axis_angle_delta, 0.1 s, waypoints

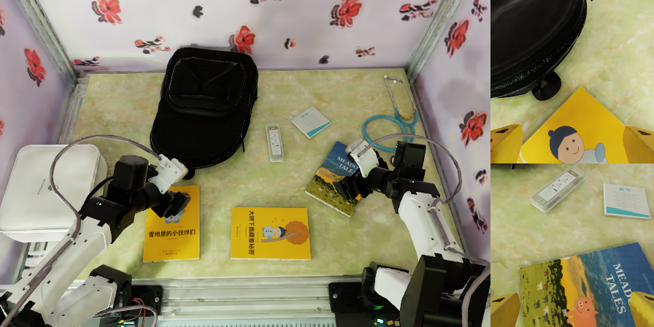R 292 -267 121, 62 46 -64, 66 -74 10, 76. L 253 177 121, 59 -42 -69, -68 -72 -13, 69. Camera -167 6 942, 51 -1 -86, -2 -100 0

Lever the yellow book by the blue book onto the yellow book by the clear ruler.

right position: -5.7 3.6 -1.7; rotation: -0.09 0.15 0.98 22.8; gripper: 7.5
left position: -3.5 -5.7 -1.6; rotation: 0.28 0.30 -0.91 20.7; gripper: 6.8
